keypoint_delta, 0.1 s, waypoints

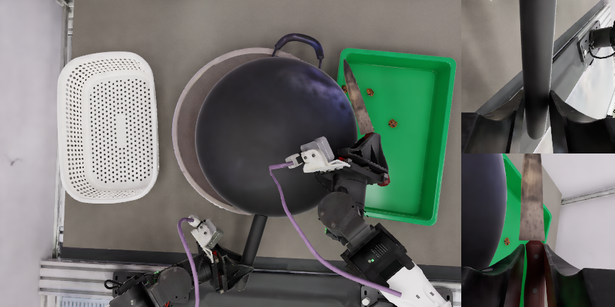R 179 669 55, 18 31 93, 56 -81 16, 23. L -65 772 -209, 83 48 29, 56 -73 -39, 28. Camera 857, -12 99 4, 99 12 0

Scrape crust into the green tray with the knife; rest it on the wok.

R428432485517439516482472504 L501500501484520509515480488
